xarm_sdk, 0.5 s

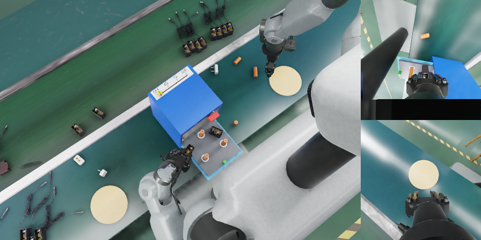R 321 -436 46, -18 -14 -97, -61 79 0, 48. L 229 94 127, 18 -59 -79, 95 30 0, 26. Camera 89 247 1242, 22 -18 -96, -58 -81 1
right.set_servo_cartesian([320.7, -435.9, 45.9, 179.9, -13.2, -142.6])
right.set_gripper_position(459)
left.set_servo_cartesian([229.2, 93.8, 127.4, -180.0, 38.2, 107.4])
left.set_gripper_position(249)

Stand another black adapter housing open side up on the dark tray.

right.set_servo_cartesian([321.0, -436.1, 45.9, 180.0, -13.2, -142.6])
left.set_servo_cartesian([227.1, 62.0, 127.8, -180.3, 39.8, 105.5])
left.set_gripper_position(140)
